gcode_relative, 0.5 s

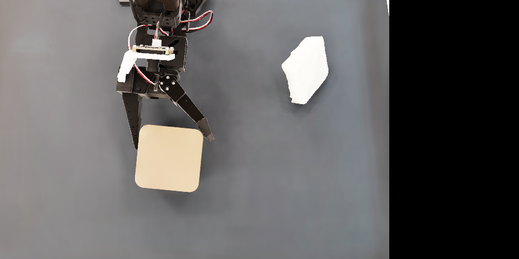R 229 -23 69, 98 -11 -17, -12 -99 -4, 78. Camera 334 28 551, -24 1 -97, 0 100 1

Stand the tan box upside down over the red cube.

G91 G1 X-2.6 Y0.0 Z1.3 A0.0 B-1.2 C-0.2 S104.5
